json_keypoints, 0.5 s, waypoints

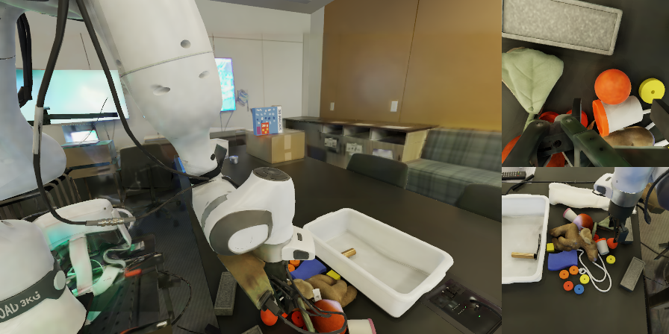R 456 -95 84, 1 8 -100, -21 97 8, 66. Camera 277 -432 553, 38 88 -30, 91 -41 -5
{"arm": {"points": [455.4, -104.5, 203.3, 465.2, -136.7, 80.3, 447.1, -52.4, 87.2]}}

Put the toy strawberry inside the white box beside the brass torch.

{"arm": {"points": [454.3, -92.2, 139.3, 464.7, -124.5, 16.5, 442.6, -41.9, 22.8]}}
